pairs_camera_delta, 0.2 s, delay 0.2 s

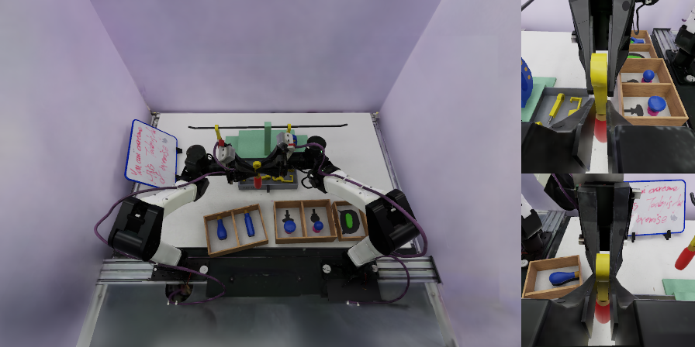R -5 -19 828, -100 3 0, -3 -85 52, 12. L -21 -6 849, 100 -3 0, 3 85 -52, 11. Camera 950, -1 -52 -86

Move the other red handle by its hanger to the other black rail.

R: position x=+0 y=+0 z=+0 grip=+18 | L: position x=+1 y=-1 z=-1 rotation rx=+0.5 ry=+0.0 rz=+0.0 grip=-11
